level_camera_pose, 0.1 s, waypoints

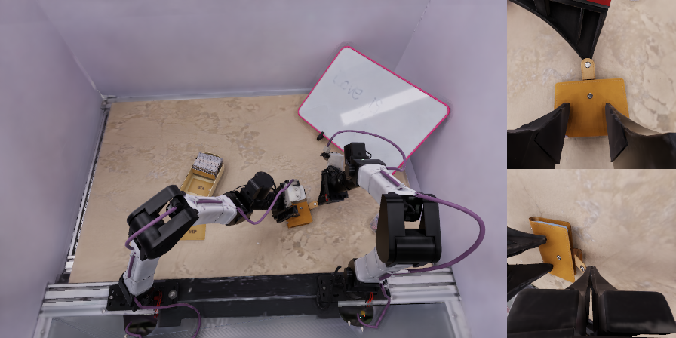R 203 904 359, -45 88 17, 89 42 18, 0. L 121 899 339, 89 43 14, 14 3 -99, 50. Camera 938, -1 88 47, 100 2 0
R551726340455588517589542518000 L530725335589543514514503401050

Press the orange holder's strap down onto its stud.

R548725339456588517589542517000 L528730333586549512513501401050
